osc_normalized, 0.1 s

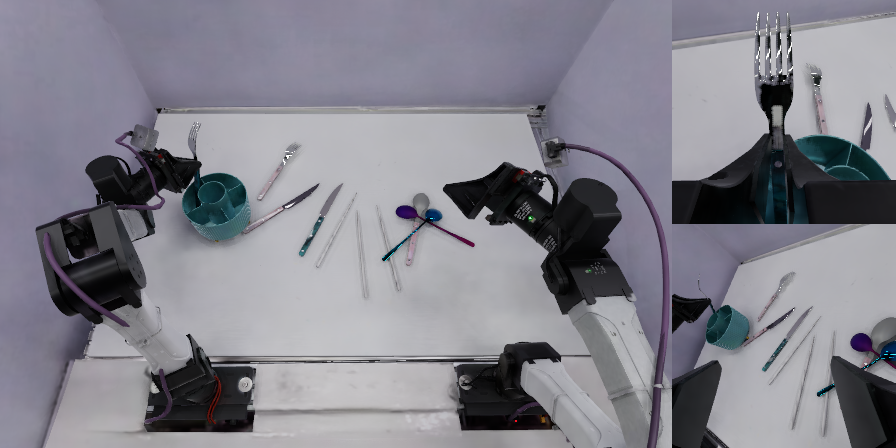R 284 -193 287, 84 52 -16, 33 -73 -60, 90. L 457 361 150, 85 -52 -10, -48 -84 24, 12. Camera -110 43 857, 50 -1 -87, -1 -100 0

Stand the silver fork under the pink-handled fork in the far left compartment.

[0.000, 0.000, 0.000, 0.000, 0.000, 0.000, -0.99, 0.000, -0.002, -0.010, 0.000, 0.000, 0.000, 1.00]
